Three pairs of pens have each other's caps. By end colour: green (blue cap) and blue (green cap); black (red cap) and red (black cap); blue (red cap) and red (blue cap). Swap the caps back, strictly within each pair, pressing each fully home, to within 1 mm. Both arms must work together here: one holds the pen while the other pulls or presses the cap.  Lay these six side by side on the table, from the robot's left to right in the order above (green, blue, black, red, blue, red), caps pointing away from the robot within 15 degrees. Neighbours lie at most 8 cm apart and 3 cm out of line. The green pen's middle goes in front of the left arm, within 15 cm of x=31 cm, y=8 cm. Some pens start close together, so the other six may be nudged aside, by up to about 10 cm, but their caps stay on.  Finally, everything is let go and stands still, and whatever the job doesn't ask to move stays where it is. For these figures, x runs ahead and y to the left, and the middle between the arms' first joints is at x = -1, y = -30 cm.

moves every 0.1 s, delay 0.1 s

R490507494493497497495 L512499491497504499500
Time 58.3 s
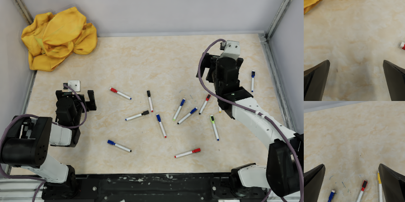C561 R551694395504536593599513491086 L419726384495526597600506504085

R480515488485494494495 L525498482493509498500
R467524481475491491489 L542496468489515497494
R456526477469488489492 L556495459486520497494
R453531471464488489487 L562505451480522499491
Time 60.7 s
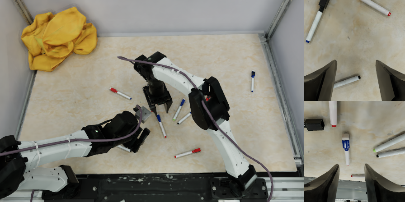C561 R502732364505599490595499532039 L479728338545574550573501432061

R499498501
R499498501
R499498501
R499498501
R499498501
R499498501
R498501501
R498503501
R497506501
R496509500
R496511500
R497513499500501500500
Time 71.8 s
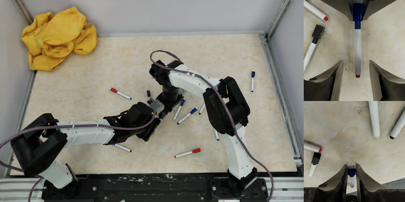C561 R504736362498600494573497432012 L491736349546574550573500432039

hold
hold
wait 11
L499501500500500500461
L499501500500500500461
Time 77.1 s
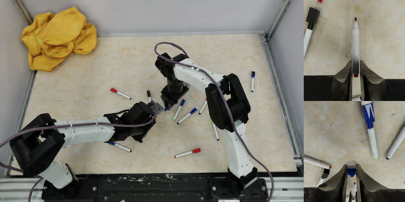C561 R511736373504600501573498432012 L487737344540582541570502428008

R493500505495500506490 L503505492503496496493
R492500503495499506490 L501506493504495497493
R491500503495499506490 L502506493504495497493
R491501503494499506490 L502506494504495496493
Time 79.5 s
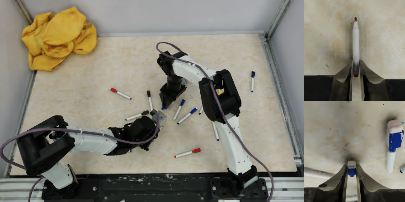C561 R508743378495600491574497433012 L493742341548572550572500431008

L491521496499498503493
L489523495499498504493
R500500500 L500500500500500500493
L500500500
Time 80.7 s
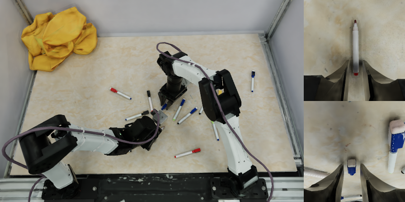C561 R508744378495599491574498433025 L495742341549571550572499431017

hold
hold
hold
R500490500 L500501500500500500510
R500482500 L500501500500500500510
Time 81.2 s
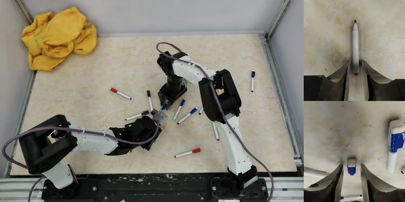C561 R508744378495599491574498433026 L495742341549571550572499431017

R500472500 L500492500500500500510
R499462502 L499483500
R514462504502501501518 L500473500
R530464503502503501518 L501465501
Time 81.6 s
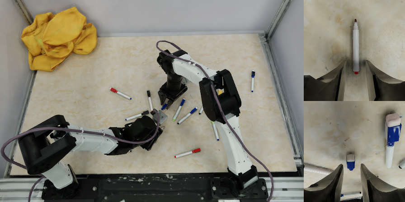C561 R508741377495599490574497433026 L494741341549572550572499431028

R546468501501504500529 L495470508500491500500
R554471501501505500517 L487480514499483502500
R538477500501502500512 L475488523498471504500
R519483498 L468489531498462504500
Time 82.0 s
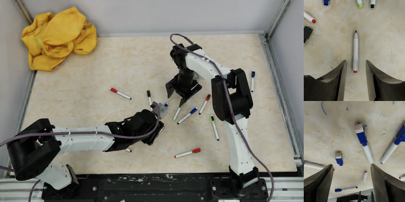C561 R520734379494599491570497428060 L496730343548570554576498435028

R505487497 L464489538499456504500
R499489496 L462491541499452504500
R499489496 L459500540499451505505
R499489496 L456506537498451505505
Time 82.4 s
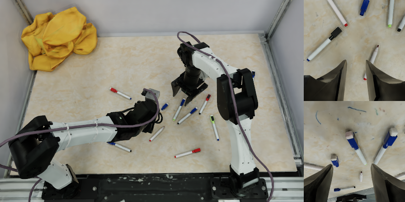C561 R524733380494599491569498428060 L490725354525570566594498467029

R499489497 L455508536498451505505
R499490498 L455506535498451504500
R499493500 L456504535499450504500
R500497501 L455504533499451505500
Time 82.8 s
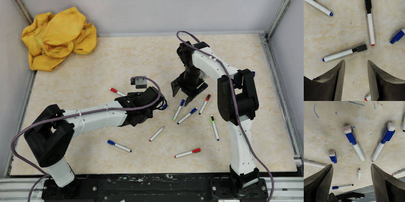C561 R523731378494599491571498429060 L482725367494573568599498511034

L454507530499451505500
R500502502 L452510527498451506500
R500502502 L451515525498452507500
R500502502 L451518524497452507500
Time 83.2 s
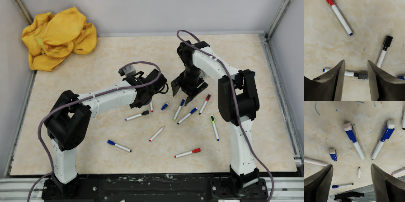C561 R523730378494599491571498429060 L475727380467575558584496554034

R500502502 L454518518497457508505
R500502502 L457516512497462508505
R500501502 L466509500497475509500
R500501501 L474503492497485509500
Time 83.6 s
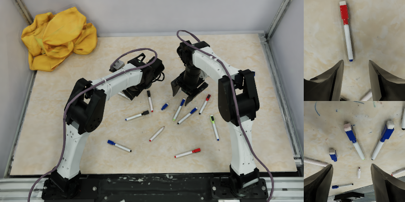C561 R523730378494599491571498429060 L467732391448576539556496583038

L480499487497493509500
L484498489497496508500
L486498492498498508500
L487499493498499507500
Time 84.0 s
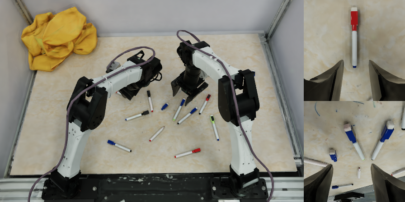C561 R523730378494599491571498429060 L464733390443576533548498588038

L488499495498499507500
L491500496498500506500
L494501497499500504500
L497501499
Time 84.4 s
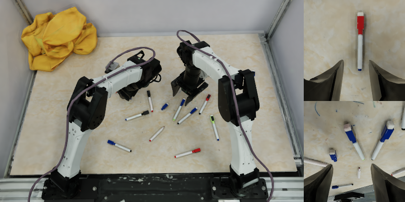C561 R523730378494599491571498429060 L461732389439573531547502588038

hold
hold
hold
hold
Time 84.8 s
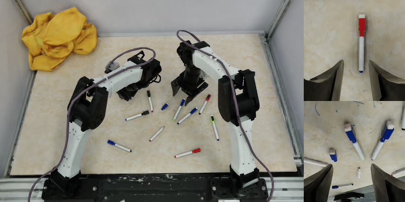C561 R523730378494599491571498429060 L461732389438572531547502588038

L504507503
L508512507500502499500
L510520509501502498500
L512523512503502497500
L511520510503502497500
L507517506501502498500
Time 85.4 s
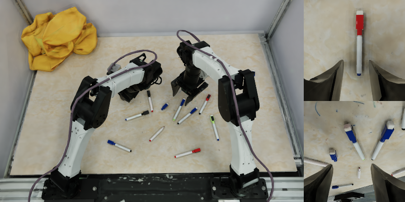C561 R523730378494599491571498429060 L461737390438572531547503588038

L503513501
L501511497498502501500
L500509496497502501500
L500507496498502501500
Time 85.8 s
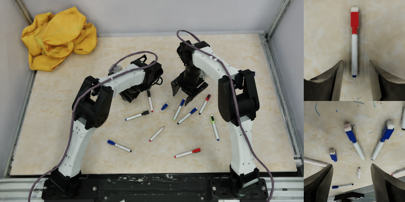C561 R523730378494599491571498429060 L463740391439572532547501588038

L500507497498502501500
L500506497498502500500
L500506497498502500500
L500506497498502500500
L501504497
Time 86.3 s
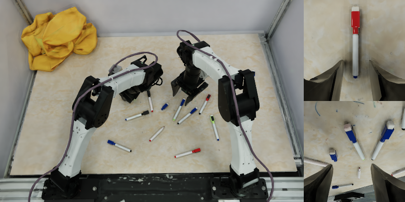C561 R523730378494599491571498429060 L462741391439572532548502588038

L502502499
L502501500
L502500500
L502500500
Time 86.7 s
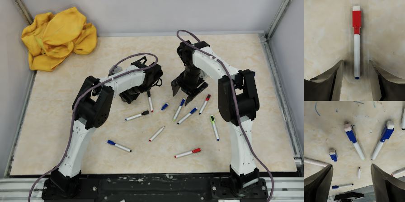C561 R523730378494599491571498429060 L462741390439572532549503587038

L502500500500500499462
L502500499500500499462
L501500499500500499476
L501500498499500500493
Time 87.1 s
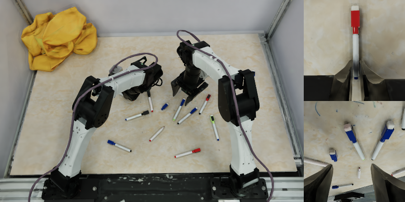C561 R523730378494599491571498429060 L462742391439572532549502587008

L501500498499500500493
L501500498499500500493
L501491498
L501482498
L501472498
L501463500
R488502493 L506461497502507498493
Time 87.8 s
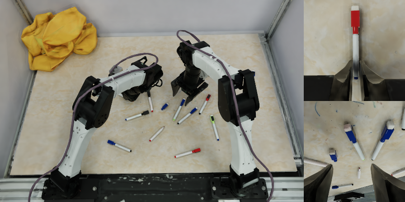C561 R523730378494599491571498429060 L462740389438572531549505587008

R476503486501498500500 L509463492503515498493
R465505479501497501500 L515465482503527498493
R460506474500497500500 L522466480504535498493
R473505480 L527471482505540497493
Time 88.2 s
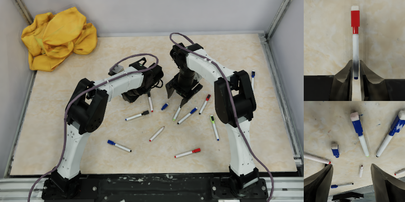C561 R516731375494600492574499432060 L464734383443573538562507578008

R488501489 L530475486506542496493
R499501496500504500500 L531482488505543496493
R504501498500504500500 L533485488505544496493
R504501497500503500500 L535487487505544495493
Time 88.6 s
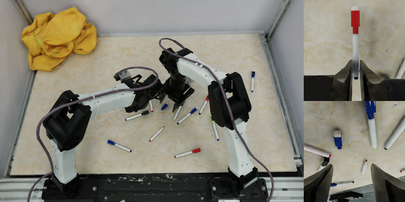C561 R510732371494600492575499434060 L468730374460574554585508552008

R504501497 L537487486506545494493
R504499498 L539486486506545494493
R502495501 L540485485506545493493
R502494502 L541487484506545493493
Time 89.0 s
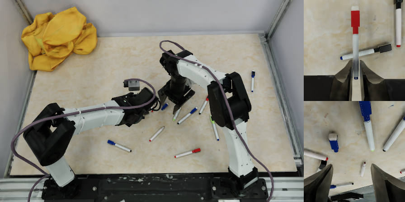C561 R511734370495599490574497433060 L474730363491576565600507506008

R501493502 L540490482505546493493
R500494501 L540495480505546493493
R499496500 L541498479505546492493
L539499482505542491493
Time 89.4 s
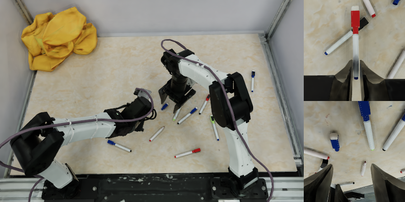C561 R511732371494600492573499432060 L480733354519577561593505464008

L538496485505538491493
R495504494 L532489494506526490493
R490506488 L528484501506516490493
R482509481 L522483505506509491493
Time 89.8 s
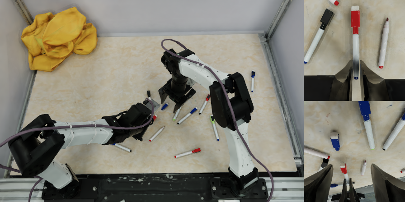C561 R511732371494600492573499432060 L486737348538578550577503436008

R475509476 L518483507505505492493
R472507477 L515484507504503492493
R474507480 L514484507504502492493
R483504489501501501478 L513485507504501493493
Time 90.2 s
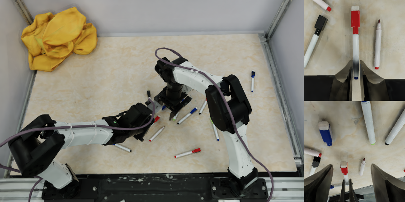C561 R506736363496599491574497433060 L488736348543576549574502433008

R490502496501501501478 L509488506503500495493
R494500499501501501484 L506493504502500497493
R495499499 L503496503
R496499498 L502497502
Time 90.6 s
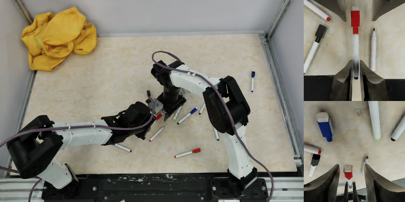C561 R504737362495600492573498431038 L490733349547572551573500432008

R496499498 L501498502
R497499498 L501498501
R497499498 L501498502
R498499498 L501498502
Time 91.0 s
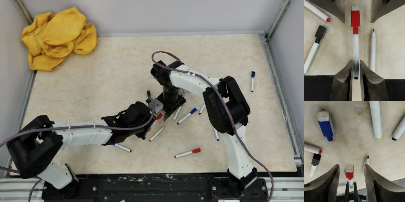C561 R503736362495600492573498431038 L490733349547572551573500432008

L501498501
L501498501
L500499501
hold
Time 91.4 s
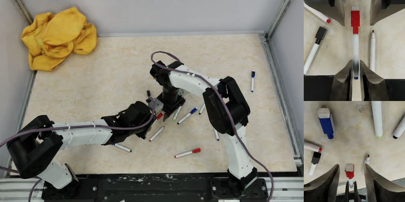C561 R503736362495600492573499432038 L491733349548572551573500432008

hold
hold
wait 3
R500500500499500500462
R500500500499500500462
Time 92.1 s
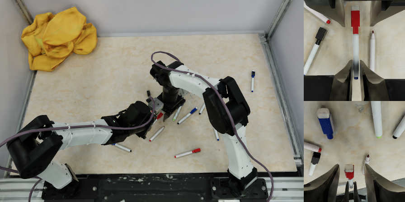C561 R503736362495600492573499432032 L491733349548572551573500432008

R500500500500500500476
R500500500500499500489
R500500500500499500489
R500500500500499500489
R505500506501500499490 L496502498498500503493
R509499511502501498490 L494504495496500505493
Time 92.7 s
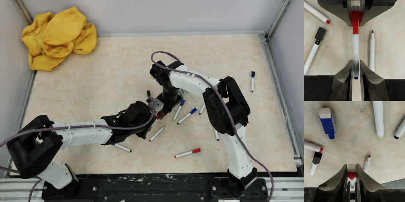C561 R502736362494600493573499431012 L491733349548572551573500432008

R513498517504503497490 L491505493495500506493
R516498521506504495490 L489508491494499508493
R520497526507505494490 L487510490493498508493
R523497529508507493490 L486511488493497509493
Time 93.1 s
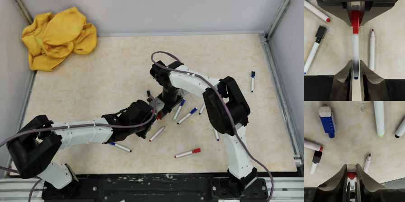C561 R502736362493599492573499431012 L491732349546574549573500432008

R525498532509506493490 L484513488492497509493
R527499533509505492490 L482516486492498510493
R527501532509503492490 L482517486492501510493
R526502531510500492490 L483518486493504509493
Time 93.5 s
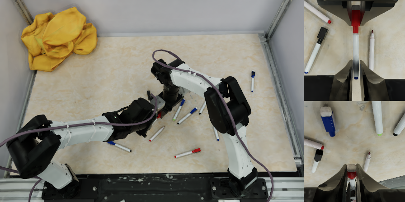C561 R503734362493599492572499431012 L491730349545574549573501432008

R525504530510498492490 L482520485492505509493
R524504530510498492490 L482520484492506509493
R519503526508500493490 L483519484492504509493
R508501517506500496490 L489514490495502505493
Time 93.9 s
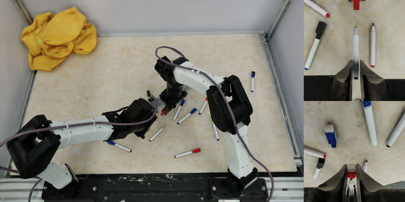C561 R508735367497600496572499431012 L489732347543578545571502430008

R512497504503499498490 L494509494499500500493
R520494493501499499490 L498505496503498496493
R532492476498499500490 L500502498505497492493
R544490464496499502490 L503498500508496489493
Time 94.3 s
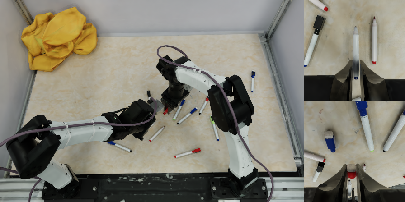C561 R511735367499600497573499431013 L487734346542579544571502429008

R546494460496499504490 L505496504507496490493
R543501461496498506490 L505496504505496492493
R529510471497498505490 L505498502503497495493
R519516479498497505490 L502501500502497497493
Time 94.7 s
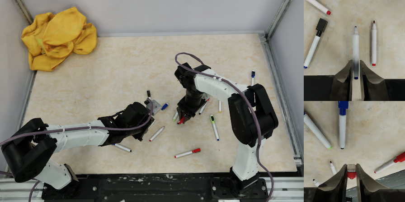C561 R526732354499600493572496431013 L488732347546574549572501430008

R507518491499498504490 L500503499501498498493
R502519497500498504490 L499503498
R499518501501499503490 L499504498
R498521502 L499502499
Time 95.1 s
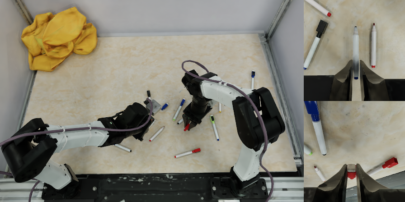C561 R530737350496600492573497432013 L488733347547573550573501431008

R500522500
R500522499
R501519498497500501490
R502516497496500500490
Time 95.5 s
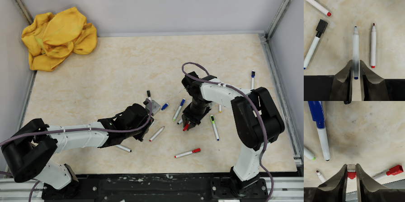C561 R529740351495600495574500432013 L488733347547572551573500432008

R502513496496500500490
R502512495496500500490
R503511495496500500490
R503511495496500500490
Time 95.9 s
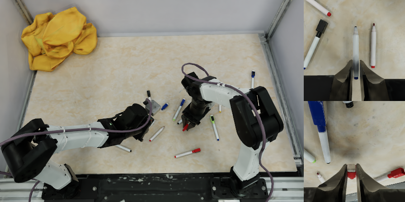C561 R529741351495600495574501432013 L488733347547572551573500432008

R503510494496500500490
R502506496
R500502498
hold
